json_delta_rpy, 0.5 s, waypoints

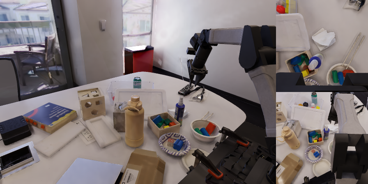R 439 -223 275, 32 -18 -93, -67 -74 -9, 23. Camera 35 516 625, 66 -60 -45, -66 -75 2

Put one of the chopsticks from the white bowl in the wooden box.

{"arm": {"position": {"x": -28.8, "y": -73.9, "z": -22.1}, "rotation": {"roll": 2.7, "pitch": 0.4, "yaw": -10.7}, "grip": 0.32}}
